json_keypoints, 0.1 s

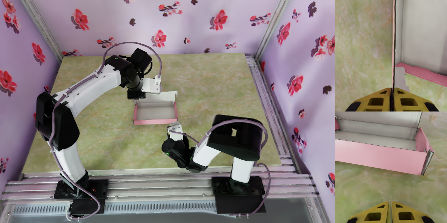R 234 -55 33, 88 22 -43, 25 -97 2, 0. L 355 75 174, 35 -10 -93, -94 -3 -35, 1. Camera -181 -34 848, 54 0 -84, -2 -100 -1
{"right": {"points": [128.9, -80.8, 83.9, 231.7, -44.9, 32.3, 236.7, -64.3, 32.7]}, "left": {"points": [312.8, 86.4, 285.7, 345.5, 74.7, 170.3, 365.0, 75.3, 177.7]}}

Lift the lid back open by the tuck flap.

{"right": {"points": [129.6, -80.1, 85.3, 232.7, -44.2, 34.5, 237.6, -63.5, 34.8]}, "left": {"points": [332.3, 86.2, 294.6, 346.3, 71.6, 175.9, 365.9, 71.5, 179.9]}}
